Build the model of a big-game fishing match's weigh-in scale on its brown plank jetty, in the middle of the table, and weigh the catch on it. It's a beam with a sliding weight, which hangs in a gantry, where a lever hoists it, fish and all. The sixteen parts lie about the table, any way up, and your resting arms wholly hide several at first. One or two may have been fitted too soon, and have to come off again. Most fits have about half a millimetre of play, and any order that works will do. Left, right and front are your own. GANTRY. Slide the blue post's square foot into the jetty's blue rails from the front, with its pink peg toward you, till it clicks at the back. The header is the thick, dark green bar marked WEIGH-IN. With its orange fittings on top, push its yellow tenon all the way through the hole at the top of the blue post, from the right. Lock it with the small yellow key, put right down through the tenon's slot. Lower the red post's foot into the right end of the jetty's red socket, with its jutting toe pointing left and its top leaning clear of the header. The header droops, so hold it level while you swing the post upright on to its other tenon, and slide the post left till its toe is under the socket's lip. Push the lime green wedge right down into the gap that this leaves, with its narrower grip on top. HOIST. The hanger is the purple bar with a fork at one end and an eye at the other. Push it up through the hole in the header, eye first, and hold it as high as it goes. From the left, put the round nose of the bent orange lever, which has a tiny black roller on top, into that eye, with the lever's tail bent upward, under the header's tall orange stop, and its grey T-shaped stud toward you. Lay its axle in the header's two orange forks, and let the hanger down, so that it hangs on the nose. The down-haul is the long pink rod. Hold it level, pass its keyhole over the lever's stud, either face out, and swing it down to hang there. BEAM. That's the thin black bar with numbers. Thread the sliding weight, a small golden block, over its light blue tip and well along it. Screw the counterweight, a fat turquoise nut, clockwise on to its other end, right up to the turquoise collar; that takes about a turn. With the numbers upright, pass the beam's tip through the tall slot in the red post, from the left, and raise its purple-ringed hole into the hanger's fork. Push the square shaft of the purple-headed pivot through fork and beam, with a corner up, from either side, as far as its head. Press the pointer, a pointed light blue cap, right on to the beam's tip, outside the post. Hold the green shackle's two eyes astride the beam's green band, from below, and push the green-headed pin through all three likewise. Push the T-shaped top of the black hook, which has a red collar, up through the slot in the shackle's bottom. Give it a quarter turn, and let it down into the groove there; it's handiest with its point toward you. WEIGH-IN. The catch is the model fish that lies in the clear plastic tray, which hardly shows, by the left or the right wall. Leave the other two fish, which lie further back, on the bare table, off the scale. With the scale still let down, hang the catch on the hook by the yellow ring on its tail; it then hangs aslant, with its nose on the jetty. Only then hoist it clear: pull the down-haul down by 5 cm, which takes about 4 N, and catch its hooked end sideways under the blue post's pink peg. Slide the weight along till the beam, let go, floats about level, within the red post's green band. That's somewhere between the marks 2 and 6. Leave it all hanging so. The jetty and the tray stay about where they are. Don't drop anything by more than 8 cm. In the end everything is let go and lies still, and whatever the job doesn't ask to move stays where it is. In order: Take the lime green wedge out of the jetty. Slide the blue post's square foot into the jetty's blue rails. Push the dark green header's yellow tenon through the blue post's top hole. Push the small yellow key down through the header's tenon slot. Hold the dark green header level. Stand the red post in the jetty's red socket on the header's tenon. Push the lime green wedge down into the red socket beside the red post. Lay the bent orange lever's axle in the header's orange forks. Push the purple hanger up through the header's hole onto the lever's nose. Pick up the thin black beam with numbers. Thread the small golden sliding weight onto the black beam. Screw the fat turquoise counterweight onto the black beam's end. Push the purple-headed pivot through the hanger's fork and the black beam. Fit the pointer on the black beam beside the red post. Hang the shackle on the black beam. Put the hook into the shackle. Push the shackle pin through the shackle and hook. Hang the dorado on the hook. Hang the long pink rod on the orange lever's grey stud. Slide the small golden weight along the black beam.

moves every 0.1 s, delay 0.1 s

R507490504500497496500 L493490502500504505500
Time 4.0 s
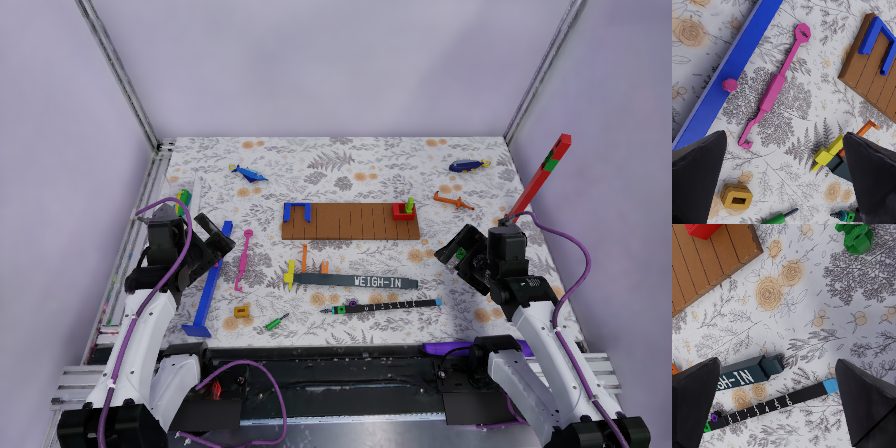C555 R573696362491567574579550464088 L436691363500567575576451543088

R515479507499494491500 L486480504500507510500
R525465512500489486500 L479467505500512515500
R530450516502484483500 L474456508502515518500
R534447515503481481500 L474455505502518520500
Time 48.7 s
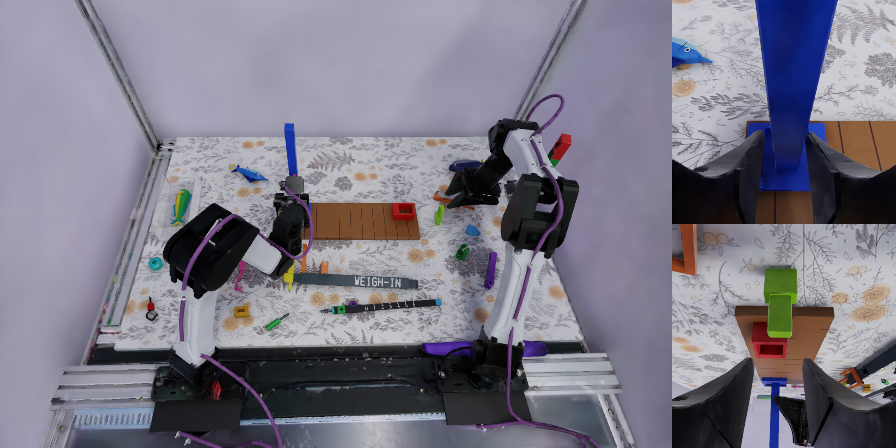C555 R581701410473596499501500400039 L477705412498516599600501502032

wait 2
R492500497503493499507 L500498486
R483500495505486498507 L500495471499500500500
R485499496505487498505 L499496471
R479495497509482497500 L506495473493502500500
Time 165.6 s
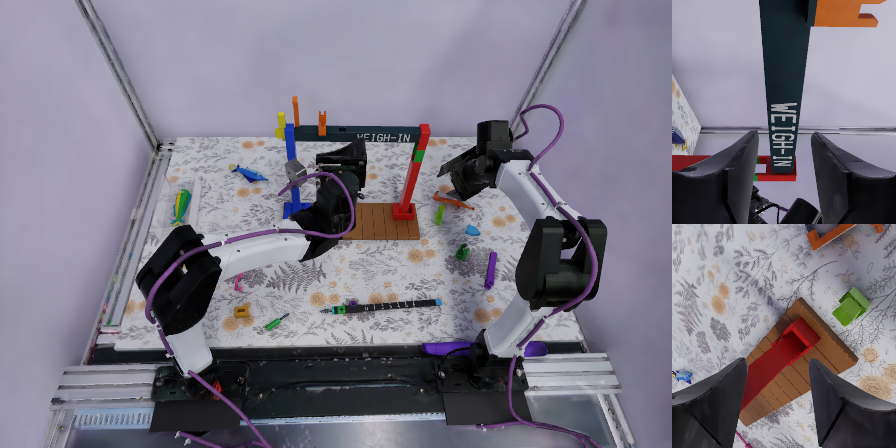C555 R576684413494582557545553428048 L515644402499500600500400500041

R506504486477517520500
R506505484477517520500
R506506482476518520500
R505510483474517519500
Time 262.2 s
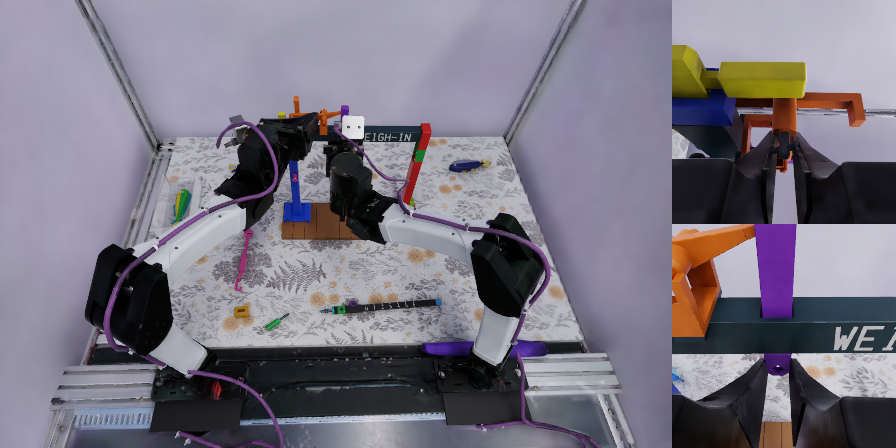C555 R507650412499499600600502501018 L490633412522502598499400502012

L498508500500498495490
L498509500500498495490
L498509500500498495490
L498508500499499496490
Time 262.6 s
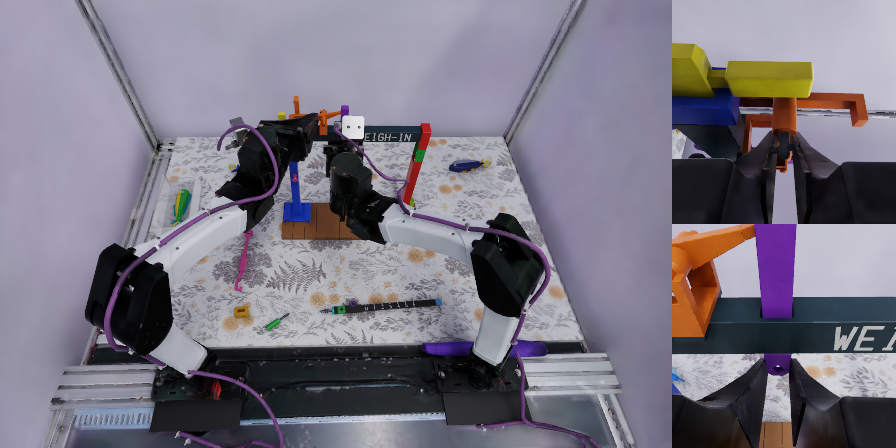C555 R507650412499499600600502501018 L490633412522501598496400502012

L498508500499499497490
L499508500
L499508500
L499507500
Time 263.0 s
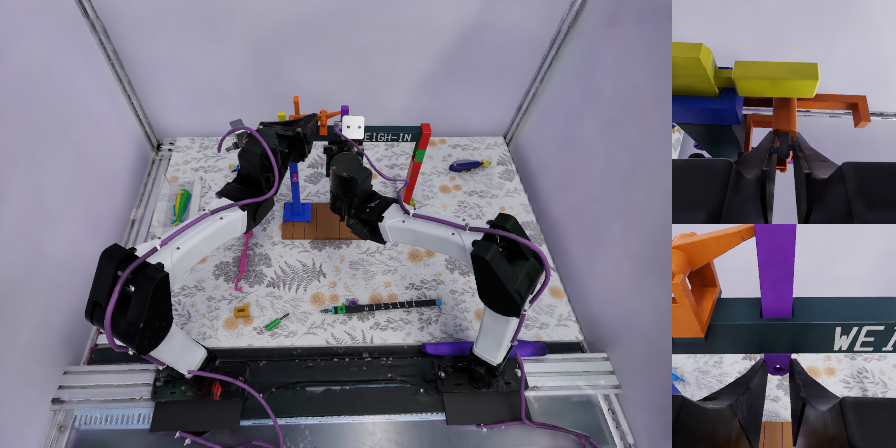C555 R507650412499499600600502501018 L490634412521501598494400502012

L499506500
L499505500
L499503500
L499502501
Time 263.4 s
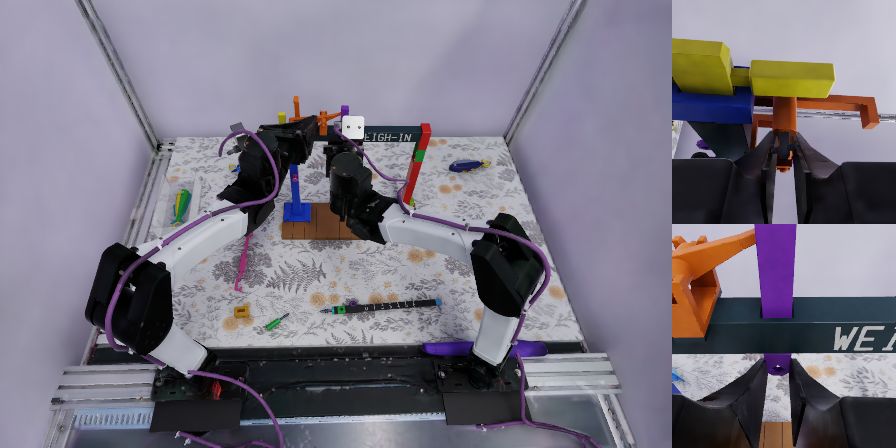C555 R506650412499499600600502501018 L490635412521501598493400502012

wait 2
R500500500500500500514
R500500500500500500514
R500500500500500500513
hold
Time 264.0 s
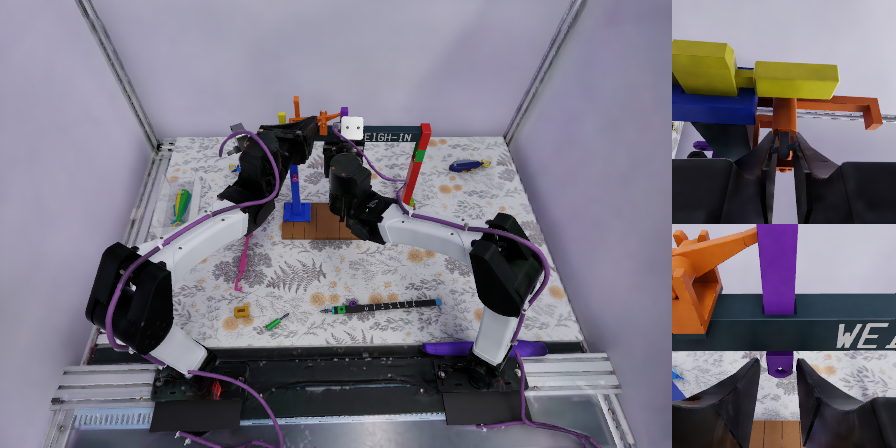C555 R506652412499500600600502501030 L490635412521501598493400502012

R501497501
R502496501
R502496501
R501496501
R501496501
R501496501
R501497501
R501497501
R501497500
R501497500
R500497500
R501497500
R500497500
R500497500
R500497500
R500497500
R500497500
R500497500
R500498500
R501498500
R500498500
hold
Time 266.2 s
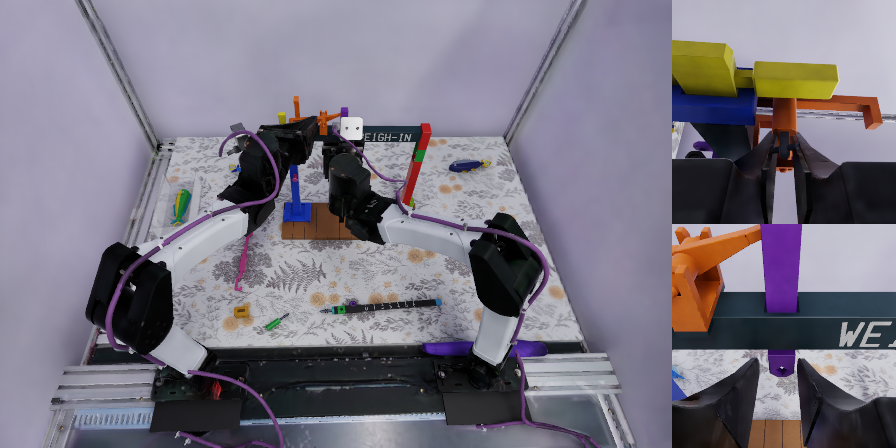C555 R506651412499500600600502501030 L490635412521501598493400502012

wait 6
R500499491
R500499485
R501499480
R502501481
R504506482
R505509485
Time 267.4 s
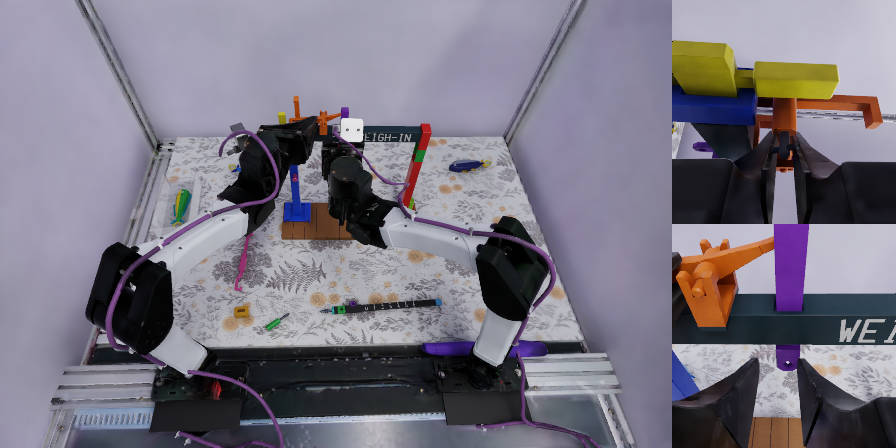C555 R505648408497498600600504503030 L490635412521501598493400502012

R505513486498502497500
R505512485498502497500
R505511485498502498500
R506510485498502498500
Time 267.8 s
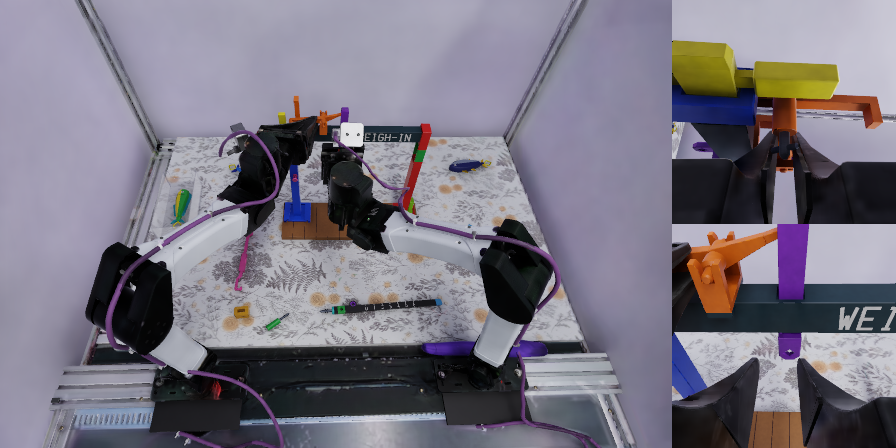C555 R505649405497498600600504503030 L490635412521501598493400502012

R506509486498502498500
R506510490498502498500
R506511492498502498500
R506513494498502497500
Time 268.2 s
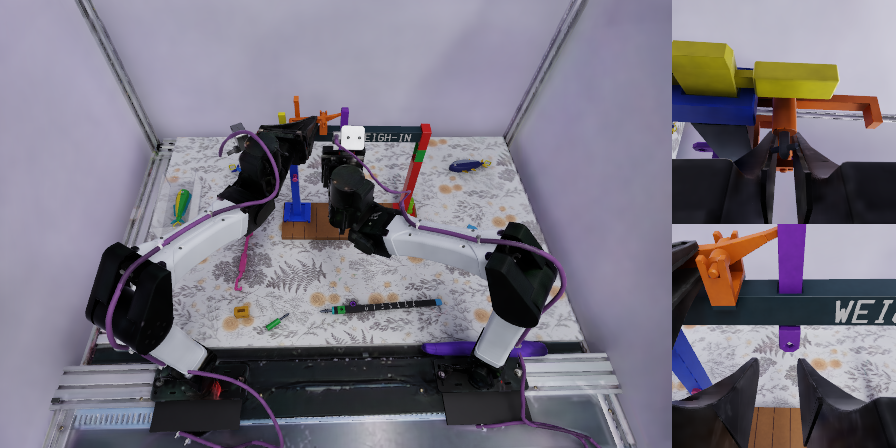C555 R505648403497498600600505503030 L490635412521501598493400502012

R505513494498502497500
R505512495498502497500
R505511495498502497500
R504510495498502498500
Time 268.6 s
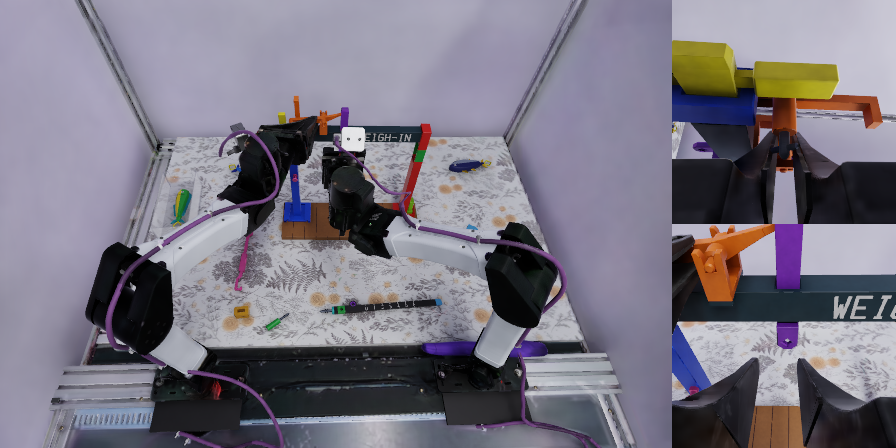C555 R505649402497499600600503503030 L490635412521501598493400502012

R503506497
R502502498
hold
hold
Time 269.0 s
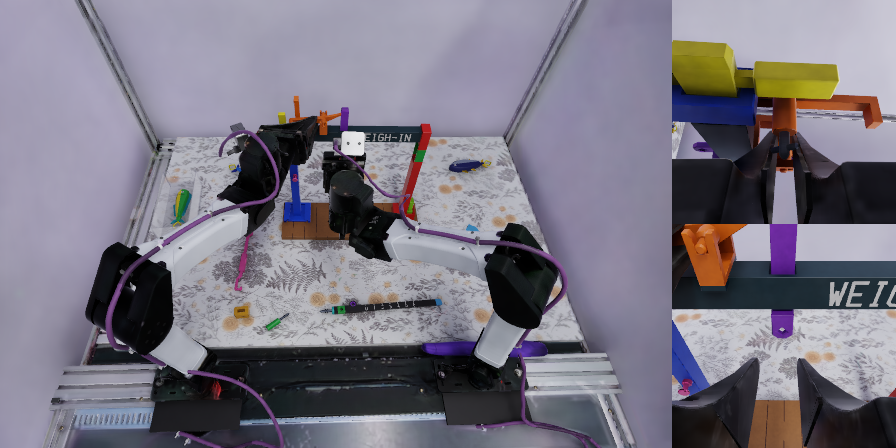C555 R506650401499499600600503501030 L490635412521501598493400502012

R500502500
R499503500
R499503500
R499503500
R500503500
R500502500
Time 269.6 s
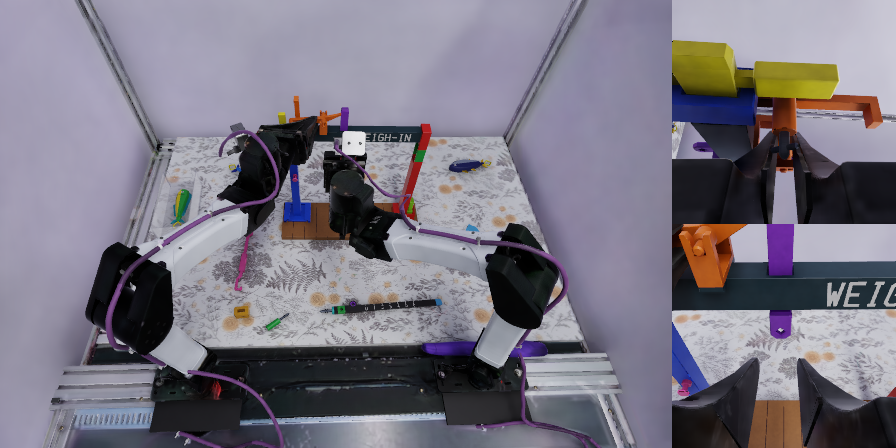C555 R506650401499499600600503501030 L490635412521501598493400502012

hold
hold
L500499499501500507490
L500497499502499515490
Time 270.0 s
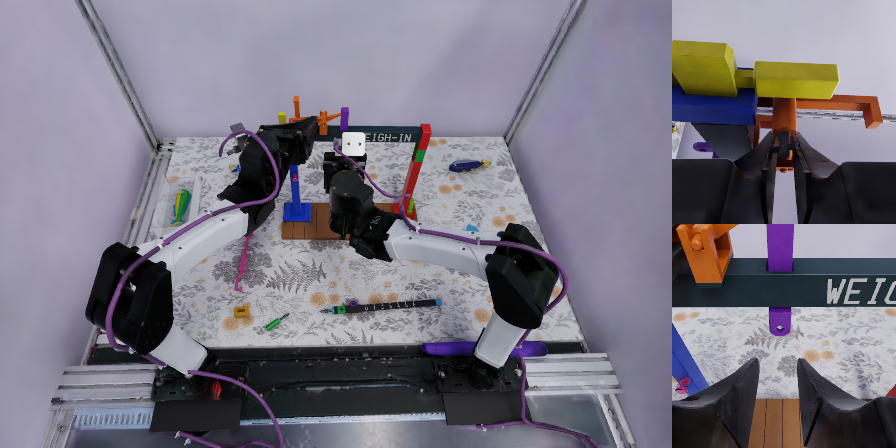C555 R506651401499500600600502501030 L490635412521501598494400502012

L500496499502499522490
L499496500502499526490
L500495500502499527490
L500495500502499528490
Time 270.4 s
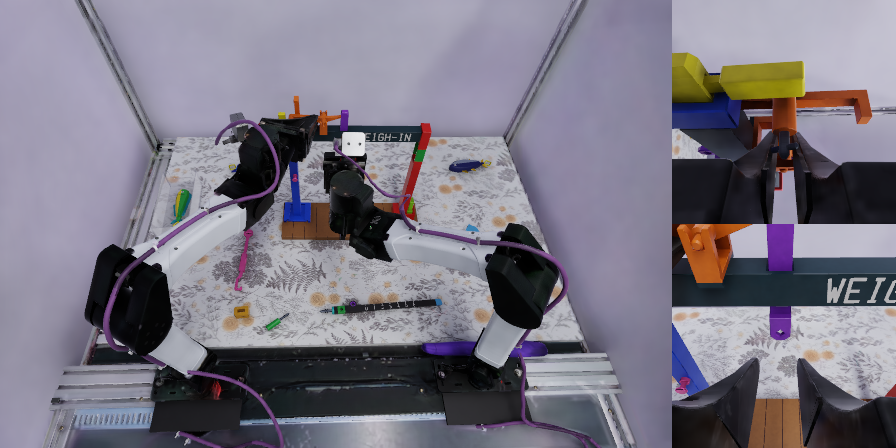C555 R506651401499500600600502501030 L490634412521505598515401502012

L500495500502498528490
L501495500502498528490
L501495501502498527490
L502496502502498527490
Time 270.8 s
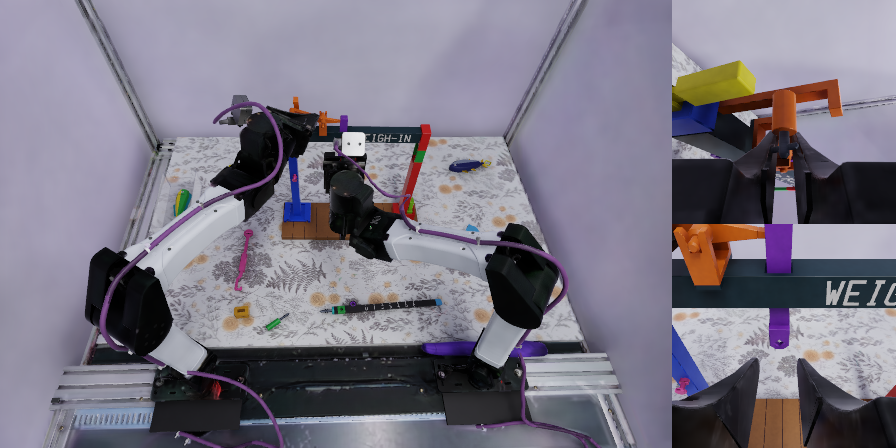C555 R506651401499500600600502501030 L490632411519511598541409503012

L503497504502499519490
L502499504502499512490
L502500504502499505490
L502501504502499502490
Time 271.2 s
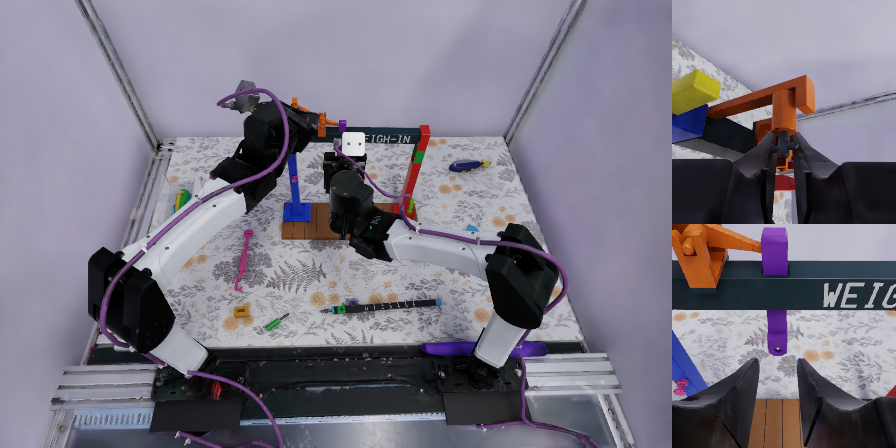C555 R506651401499500600600502501030 L490631410517514597555417502012

L502501505
L502501505
L502501504
L502501504
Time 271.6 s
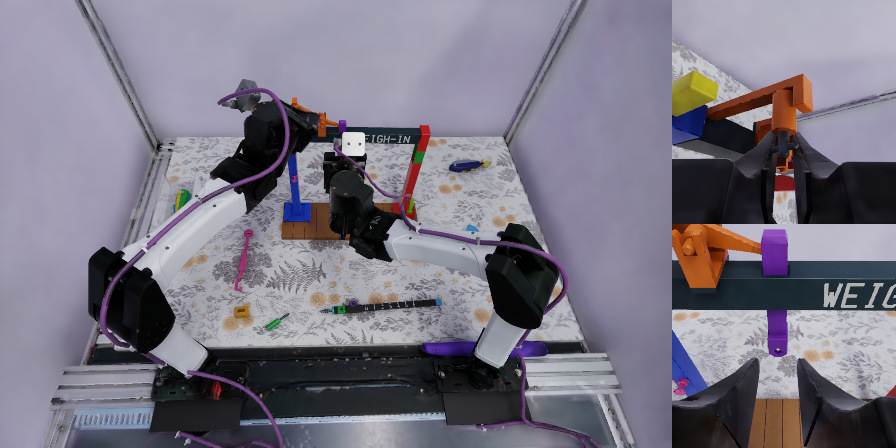C555 R506651401499500600600502501030 L491631411517514598556417502012

L502500503
L501500502
hold
hold
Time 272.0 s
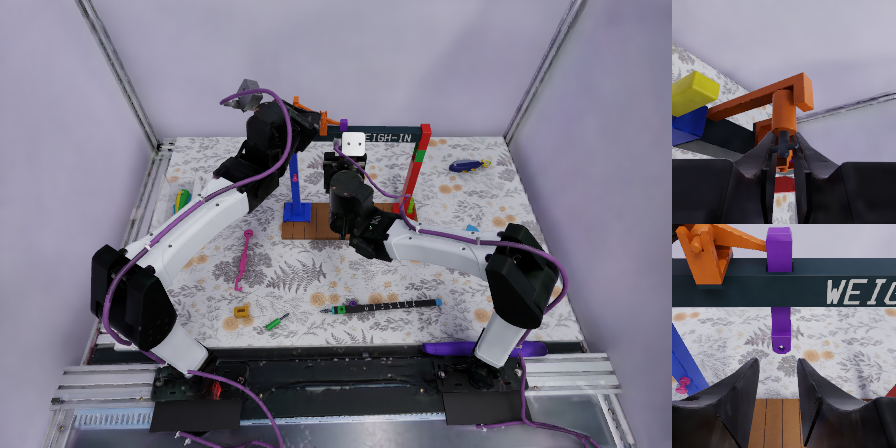C555 R506651401499500600600502501030 L491631411517513598556417501012

L499500501500499500514
L499500501500499500509
L500500501500499500508
L498496500
L496491499
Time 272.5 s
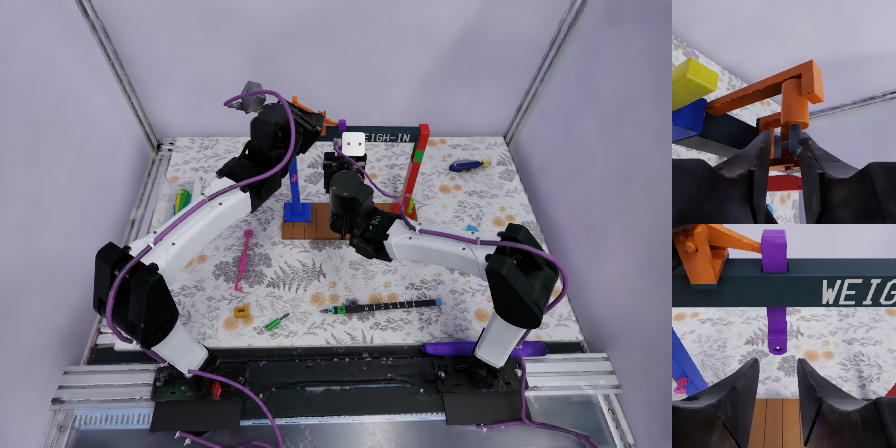C555 R506651401499500600600502501030 L492634412517515597557418503022

L496492499
L497492499
L497492499
L498492498
L498492498
L499492498
L499492498
L499493498
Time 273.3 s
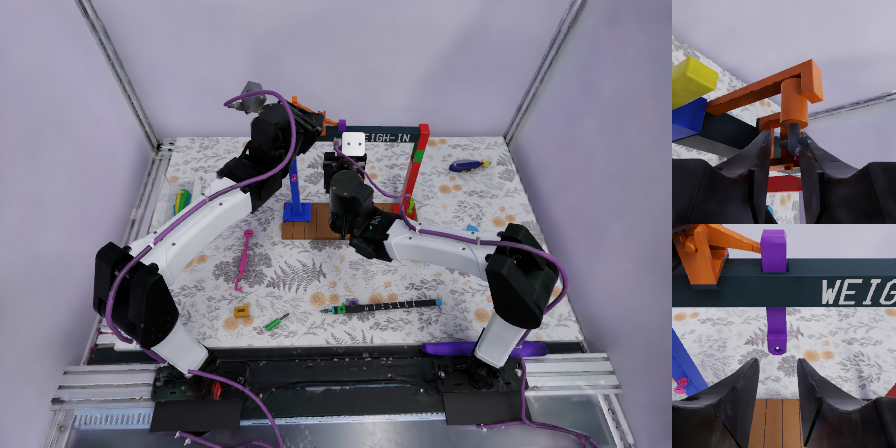C555 R506651401499500600600502501030 L492633412516515598557418503022

L499493498
L500495499
L501497500
hold
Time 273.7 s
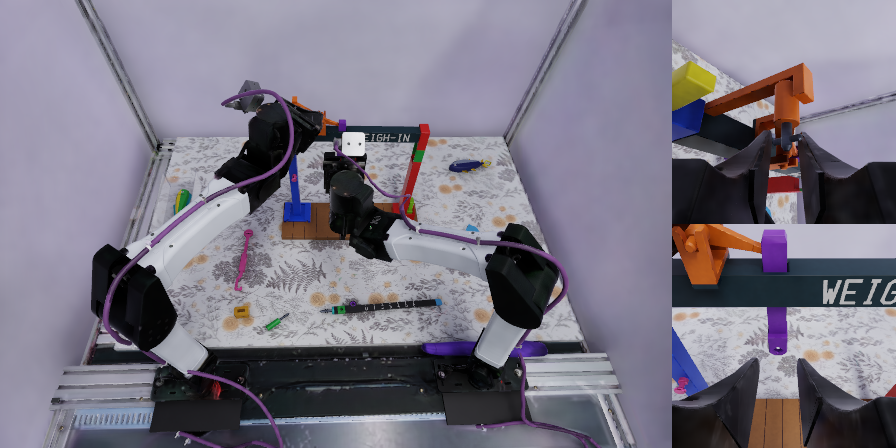C555 R506651401499500600600502501030 L491632411516514598556418502021

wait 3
L499498491
L497498483
L496498478500501499500
L495502481
L495507485
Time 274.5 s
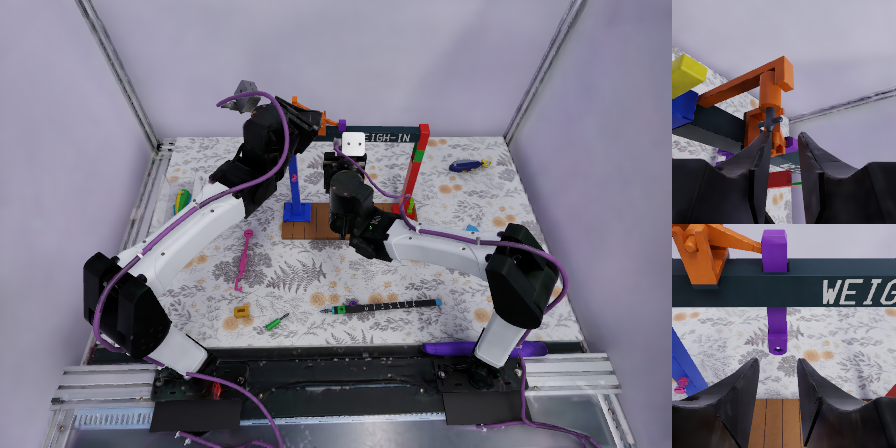C555 R506651401499500600600502501030 L491627406518510598554416498021

L496514490496499501500
L497519490495499502500
L497518490495499502500
L496516489495500503500
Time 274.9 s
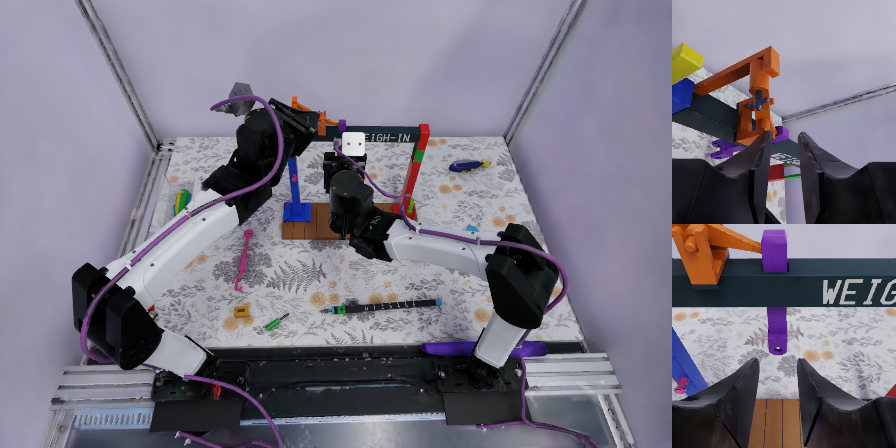C555 R506651401499500600600502501030 L490626403518509598553415498021

L495517489495499503500
L495519490495499503500
L497521492494499504500
L498522495494499504500
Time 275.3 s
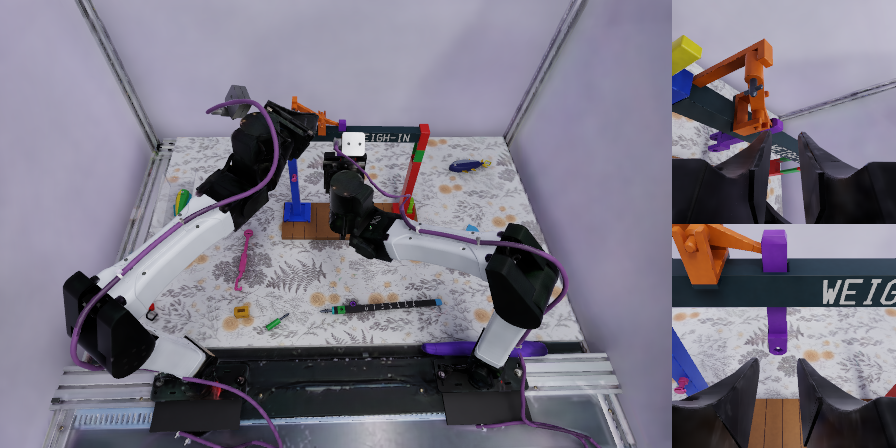C555 R506651401499500600600502501030 L490624400518507598552415497021

L498522498494499504500
L498522499494499504500
L498521499494500503500
L498521499495500503500
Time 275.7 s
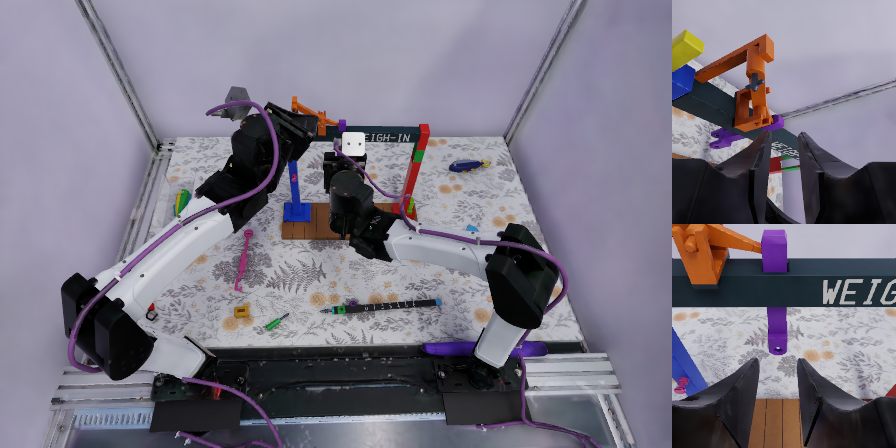C555 R506651401499500600600502501030 L490625400518508598553415498021

L498519499495500503500
L500513499497500502500
L500505500
hold
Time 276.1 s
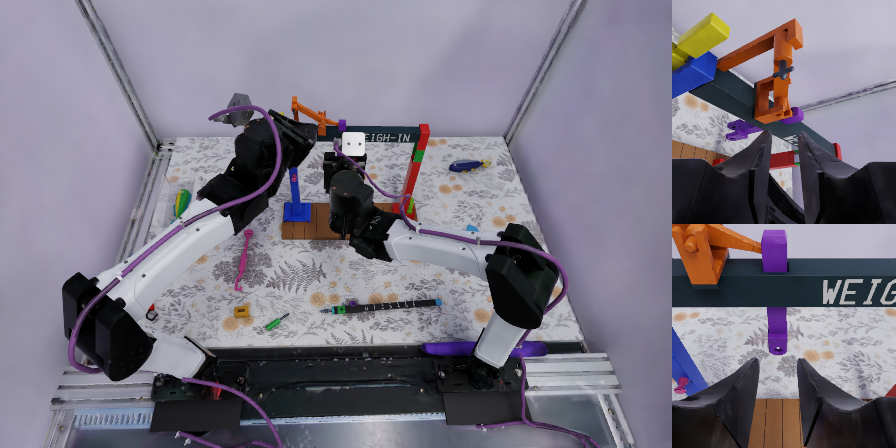C555 R506651401499500600600502501030 L489630399517513598555417501021

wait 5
L501498500
L501498500
L501498500
L500498500
hold
hold
L500498500
hold
L500498501
hold
hold
hold
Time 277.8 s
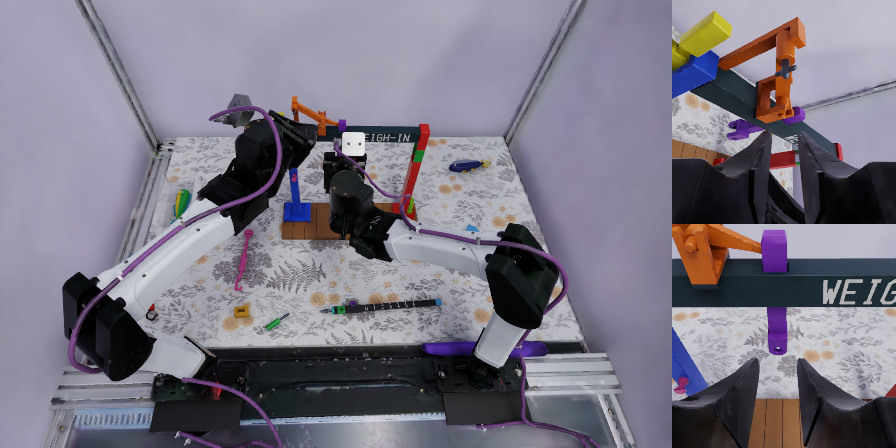C555 R506651401499500600600502501030 L489630399517513598555417501021

hold
hold
R512504493497498499500 L501509493501505504525
R524508485494495498500 L503519486502511509525
R526510484493495498500 L503520485502512509518
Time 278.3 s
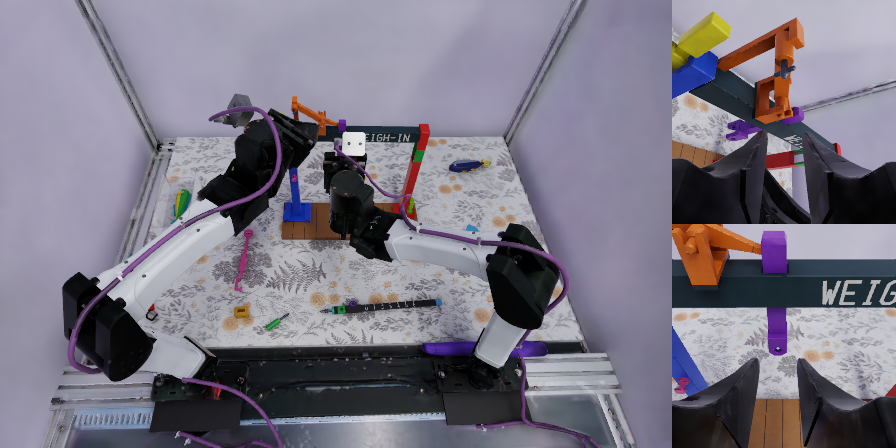C555 R508650400497500600600503503030 L489632398519513597556417500045

R531515481491494497500 L505518483503514510500
R530524481489494496500 L506514485504515510500
R533536477485492493500 L505518484505516511500
R527534481486493493500 L504515487504513510500
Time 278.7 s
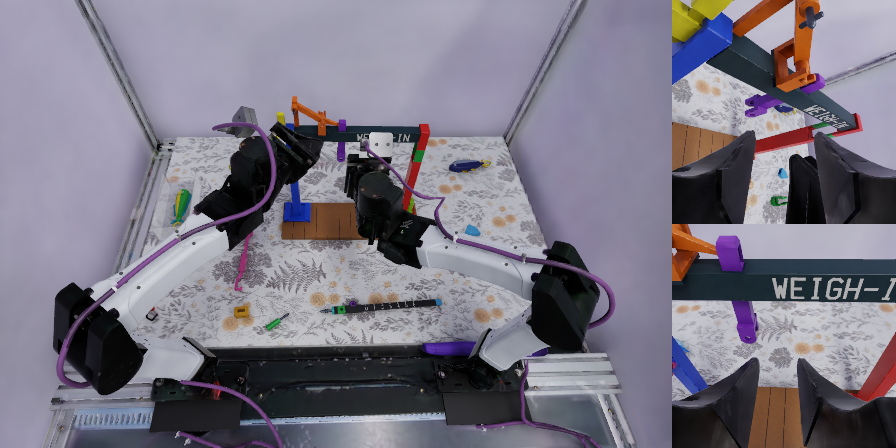C555 R519649394493505600600504507030 L490638393529514595563423492046

R527532480486493493500 L504516487504514510500
R528534479486492493500 L505515486505515510500
R534540475484492492500 L504520483505516511500
R528535480486493493500 L503516486504513510500
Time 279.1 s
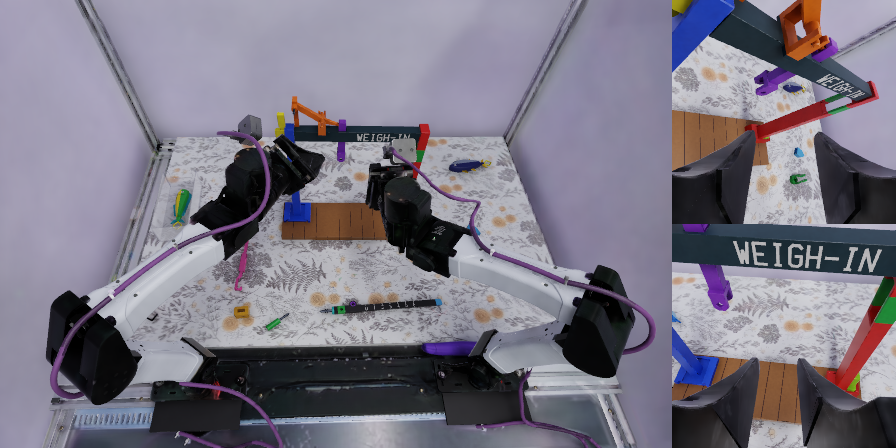C555 R529652389487514598599502513030 L491644389538515591568429484046

R527533479486493494500 L504515486504514510500
R527536478485492493500 L505515486505515510500
R533542474483492492500 L504521483505516511500
R527537478485493493500 L503518486504514509500
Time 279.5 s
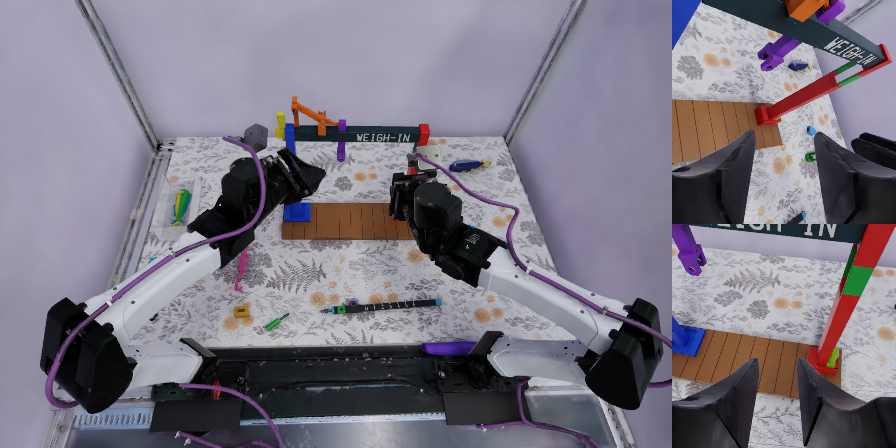C555 R539654383482521596598501518030 L491649385547517587571435474046

R526535477485492493500 L504517485504514509500
R526538477483491493500 L504516485504515510500
R533542474482491492500 L504520483505516511500
R525538477484491492500 L503517486504514509500
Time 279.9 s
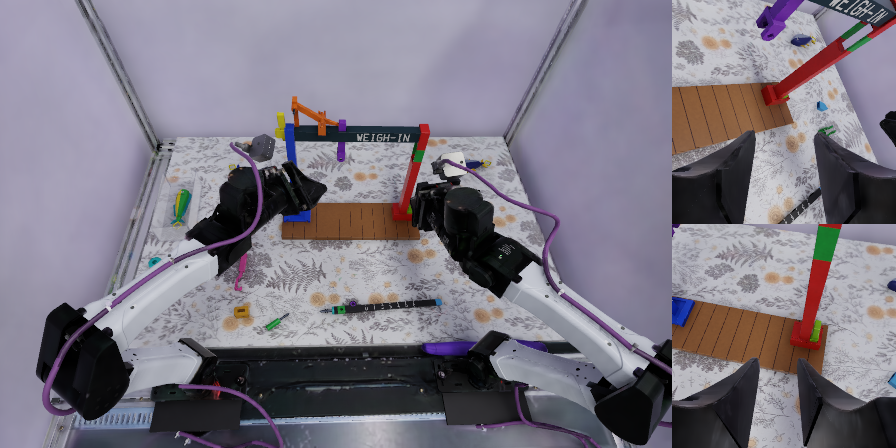C555 R550657378479529593598502522030 L492655381555520581573442464046

R523538475484490492500 L503519485504514510500
R523539475483488492500 L503519484504515510500
R529541472481488492500 L503521482504516511500
R523536476484490493500 L502519484503514509500
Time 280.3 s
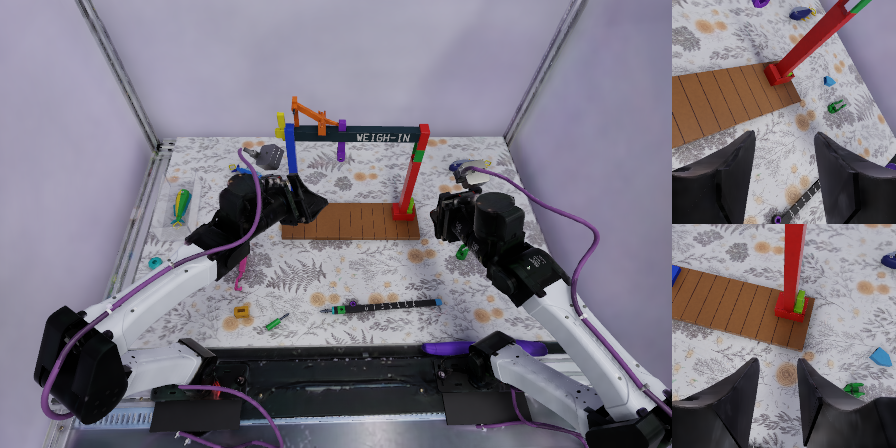C555 R562660372477537590597500525030 L493660377562523575573449455046

R519535474483487494500 L502520484503514509500
R519536473482486495500 L502523482503515510500
R528535471482486495500 L502527480503516512500
R518528475485487497500 L502522483502514510500
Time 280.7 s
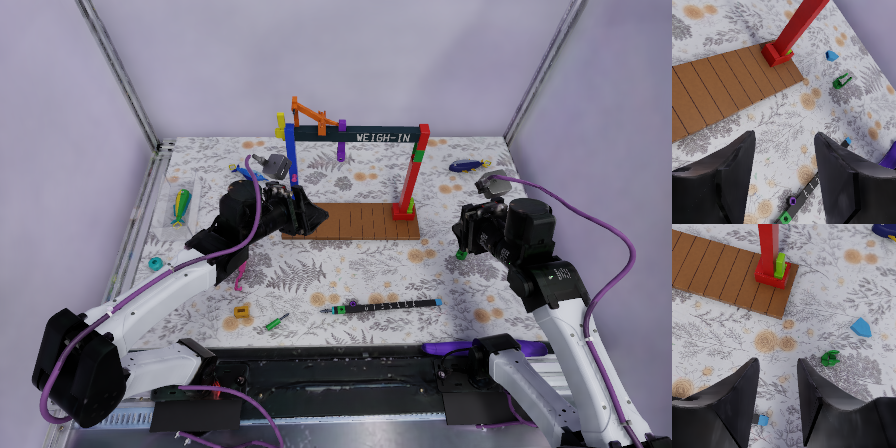C555 R573666366477548585596498527030 L494665373568526568571456445046

R509522475487484498500 L502528479503517512500
R506517476488483499500 L503534474503520515500
R505511482491486500500 L503543468503524518500
R499510489493489501500 L504545465503526519500
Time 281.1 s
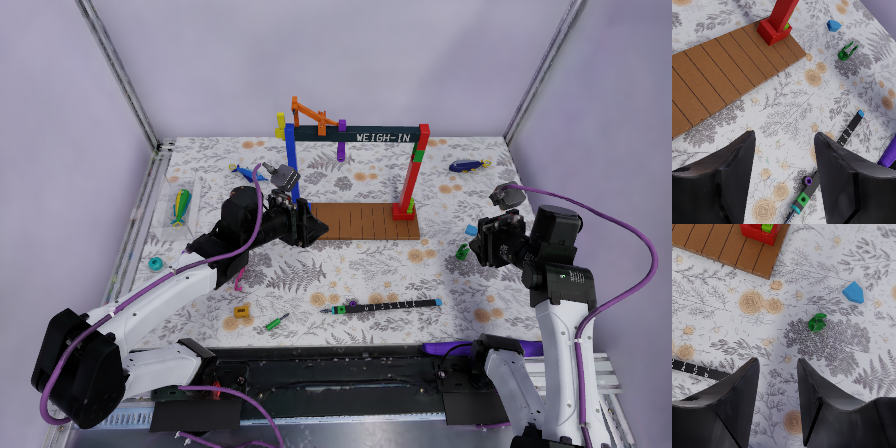C555 R582670360475556579595498532030 L494671369574531560568466435046

R489509493495489502500 L504547463503527519500
R489506496496491502500 L505548461503528520500
R492505497496494502500 L504550461502528520500
R493505498496495502500 L504551462502528521500
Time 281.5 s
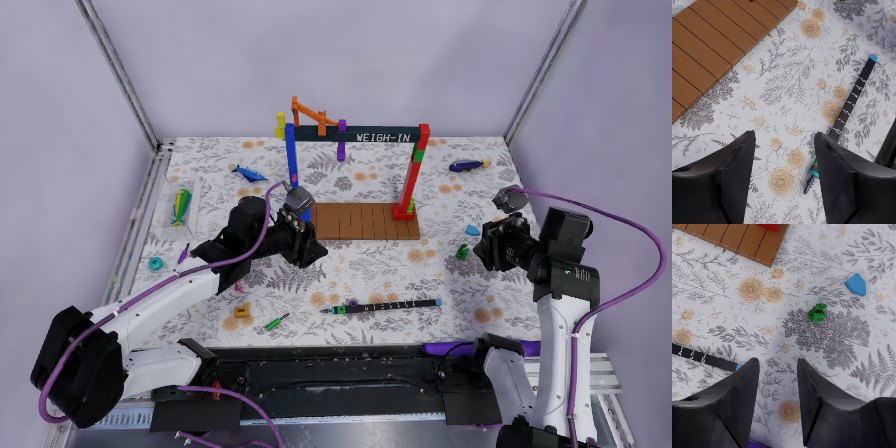C555 R580671359469558576592498539030 L496681360579541546556481419046

R495504499497497502500 L502553462501527521500
R496502499498498502500 L501554461501527521500
R498500500 L499553461500527521500
L498551462500527520500
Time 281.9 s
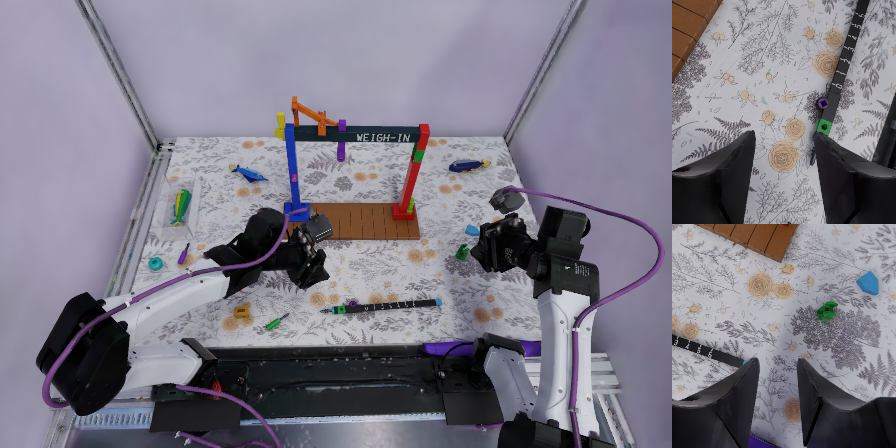C555 R579672358466559573591501542030 L498693352579554530539494408046

L497539470499521516500
L496536472499519514500
L496533474499516513500
L496533475498515513500
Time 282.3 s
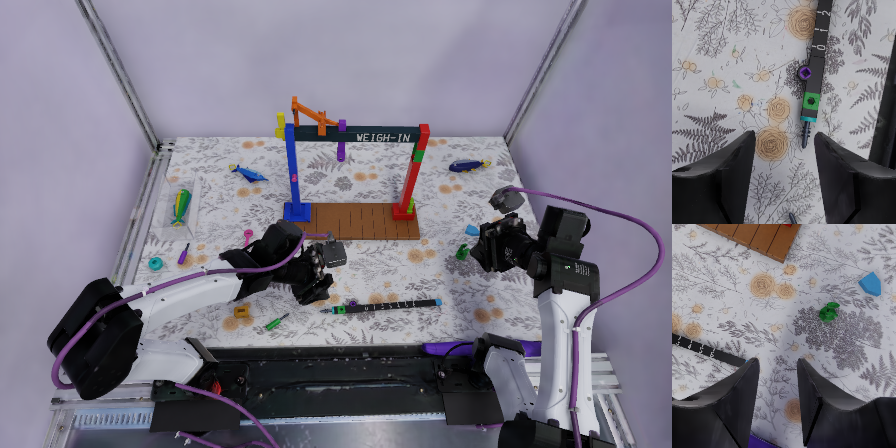C555 R579672359466559573591501542030 L499701346576563518522501402046

L494531478498512512500
L495528484497509510500
L497524489497506507500
L498523492497504506500
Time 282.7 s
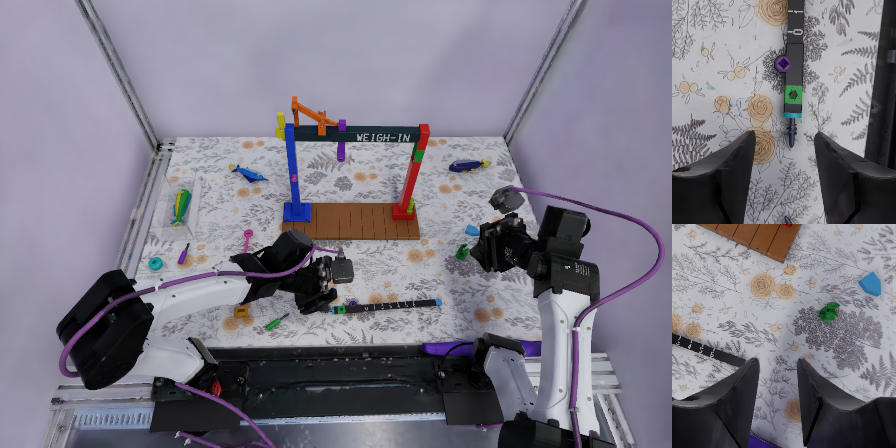C555 R579672359466559573591501542030 L500706342573568511513502401046

L500520493497503505500
L502517494498503504500
L503516495498503503500
L503516495498502503500
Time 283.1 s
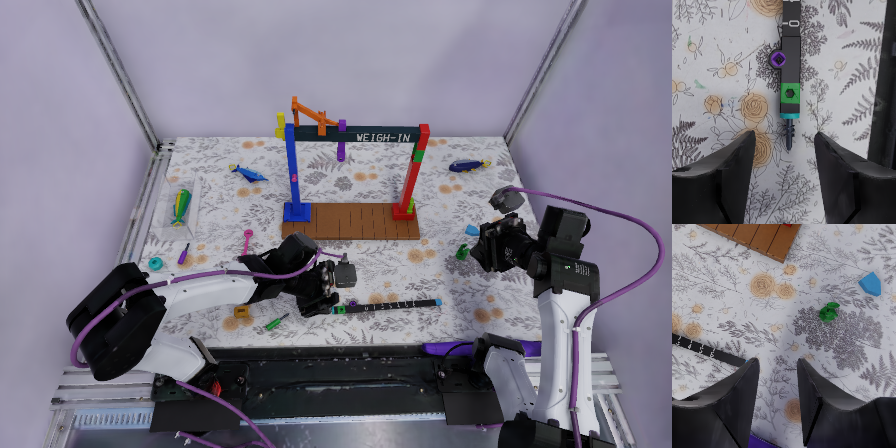C555 R579672359466559573591501542030 L501709342571570509511502401046

L501513496498502503500
L500511495498501502500
L498509495497501502500
L497509495497501502500
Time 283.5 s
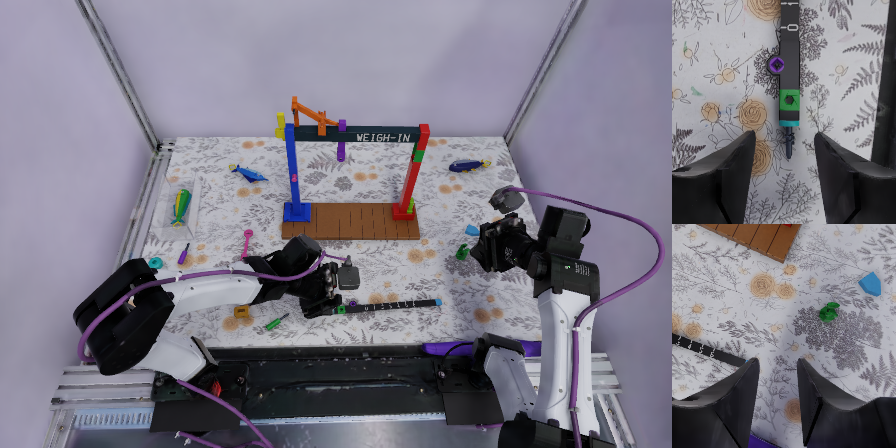C555 R579672359466559573591501542030 L502710342571570510511503401046

L496509495497501503500
L496510494496501503500
L496509494496501503500
L496507495497501502500
